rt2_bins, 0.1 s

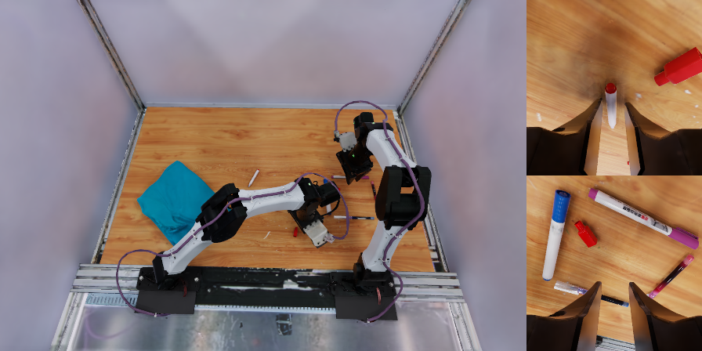R 341 -300 77, 10 10 -99, 43 -90 -5, 28. L 230 -116 14, 6 -9 -99, -52 85 -10, 23. Camera -178 -12 970, 51 3 -86, 3 -100 -1

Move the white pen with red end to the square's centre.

0 126 129 128 128 125 150 173 128 128 128 128 128 128 187
